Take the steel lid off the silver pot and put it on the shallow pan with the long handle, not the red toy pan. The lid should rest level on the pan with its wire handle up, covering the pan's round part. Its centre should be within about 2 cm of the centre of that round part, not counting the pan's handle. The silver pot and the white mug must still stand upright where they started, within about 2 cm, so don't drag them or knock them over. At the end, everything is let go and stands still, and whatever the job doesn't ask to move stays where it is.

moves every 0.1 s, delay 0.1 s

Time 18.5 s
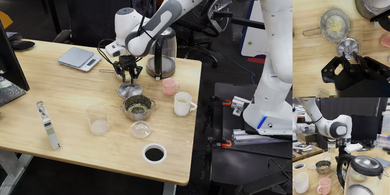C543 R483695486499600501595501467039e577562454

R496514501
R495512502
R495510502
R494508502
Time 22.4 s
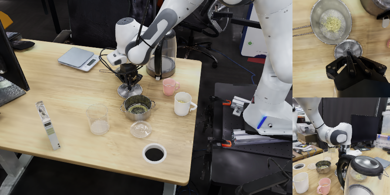C543 R484705486501600500595499469004e573567456

hold
hold
hold
hold
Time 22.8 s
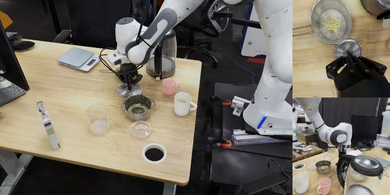C543 R484705486501600500595499469004e573567456

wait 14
R501498497
R501494494
R501486492
R501478490
R501466493
R501454498
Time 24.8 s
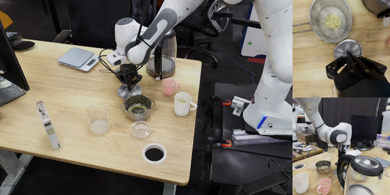C543 R484704484502600499596498471004e574566456

R500448508502500501496
R499448517502498501496
R498456531502496501496
R497465545502493501496
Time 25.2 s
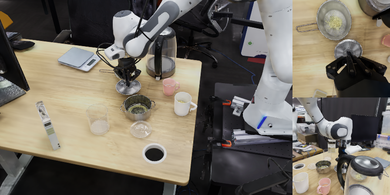C543 R483694485501600498596498472004e576564456

R496474554502492500496
R494481558502491500496
R491487558502490500496
R488492558503490500496
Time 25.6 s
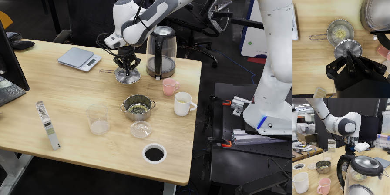C543 R482690500500600498598499480004e577565461

R488495550503491500496
R489495542503493500496
R491494531503495499496
R492491523502496499496
